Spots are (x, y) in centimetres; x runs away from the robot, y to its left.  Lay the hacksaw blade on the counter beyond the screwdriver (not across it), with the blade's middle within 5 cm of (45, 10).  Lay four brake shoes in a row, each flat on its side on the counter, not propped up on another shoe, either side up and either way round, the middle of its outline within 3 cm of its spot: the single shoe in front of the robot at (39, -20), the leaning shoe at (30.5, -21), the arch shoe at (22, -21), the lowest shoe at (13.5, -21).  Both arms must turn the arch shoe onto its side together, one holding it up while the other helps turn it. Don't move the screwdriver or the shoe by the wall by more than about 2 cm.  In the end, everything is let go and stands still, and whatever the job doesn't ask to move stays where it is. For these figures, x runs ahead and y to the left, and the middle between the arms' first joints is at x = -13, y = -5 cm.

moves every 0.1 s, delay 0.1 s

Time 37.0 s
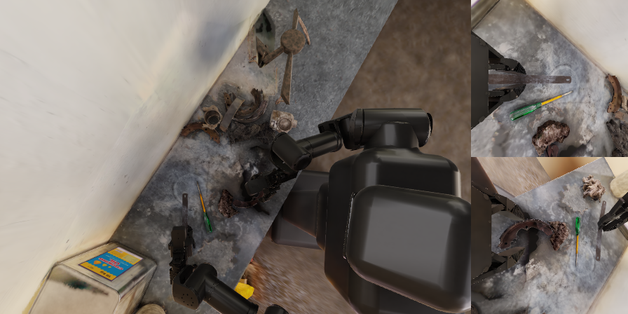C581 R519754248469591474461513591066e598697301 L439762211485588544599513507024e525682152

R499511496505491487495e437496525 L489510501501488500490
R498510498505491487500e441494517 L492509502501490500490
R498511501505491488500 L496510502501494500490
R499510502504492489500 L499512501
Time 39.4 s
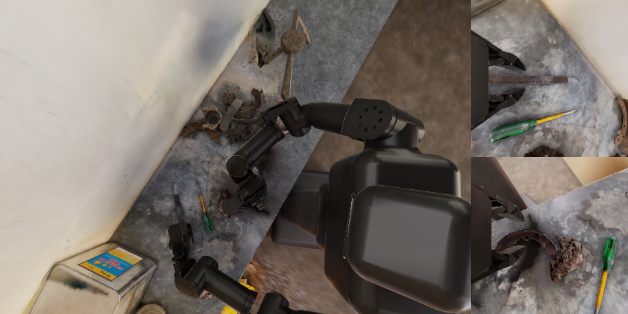C581 R519760240516596477444528578062e549686310 L435772211478588543597513522043e524684159

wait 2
R501501500503500503500 L500495500
R501501499507500505500 L500490500
R504501496511500508500e494496501 L504480499502499499500
R504501495514500510500e492495499 L508473497504498498500
R504504497512499509500 L515473498508496498500
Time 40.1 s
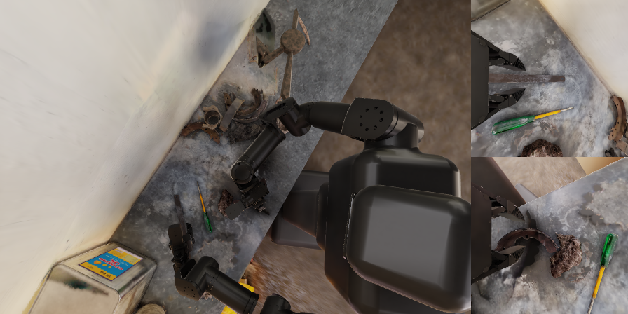C581 R519760240505600493443508582062e548686309 L437765211479587545597511523043e528685155

R504507496508499506500 L521475499511495497500
R502510497503500503500e493496499 L526479498512495495505
R503513498e491493502 L526479498513494495505
R498512503 L524480497513494495506
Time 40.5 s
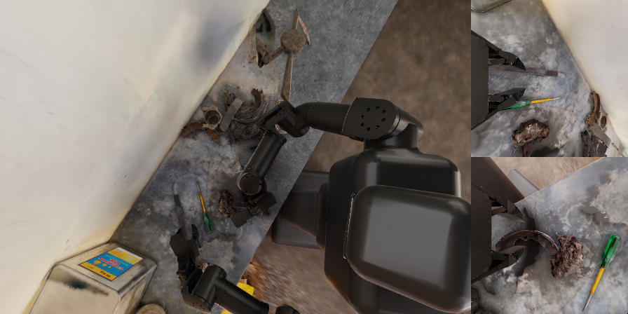C581 R520764239500600500443500582062e546685308 L447756212481579558595500532046e537688147

R500513501 L524482497512494495500
R500513499 L521483497512494496500
R502513499 L520484497513494496500
R502512499 L517486496512494495500
